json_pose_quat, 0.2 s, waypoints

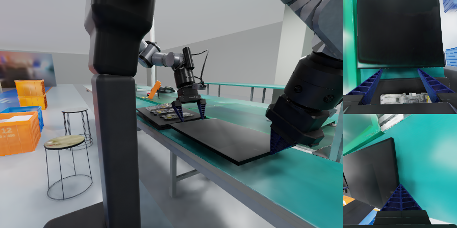R 221 -515 41, 24 37 -90, -15 -90 -41, 0. L 243 -152 40, -3 -47 -88, -100 6 1, 102. Camera -213 -724 232, 50 83 -23, 86 -52 0
{"right": {"position": [0.221, -0.515, 0.041], "rotation": [0.202, -0.969, 0.097, -0.102], "gripper": 0.000}, "left": {"position": [0.243, -0.152, 0.040], "rotation": [0.178, 0.667, -0.705, 0.163], "gripper": 0.102}}

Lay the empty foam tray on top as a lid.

{"right": {"position": [0.222, -0.503, 0.069], "rotation": [0.218, -0.966, 0.095, -0.099]}, "left": {"position": [0.241, -0.162, 0.075], "rotation": [0.185, 0.662, -0.706, 0.172], "gripper": 0.103}}
